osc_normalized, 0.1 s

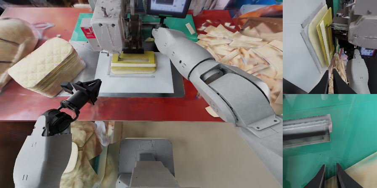R 898 -60 18, 79 -9 -61, -14 -99 -3, 16. L 468 250 110, 86 -40 -31, 30 -8 95, 7. Camera 261 54 516, 35 0 -94, 1 -100 0

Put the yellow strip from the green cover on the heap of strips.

[-0.016, -0.030, 0.001, -0.007, -0.007, -0.031, 0.62, 0.000, 0.000, 0.000, 0.000, 0.000, 0.000, 0.87]
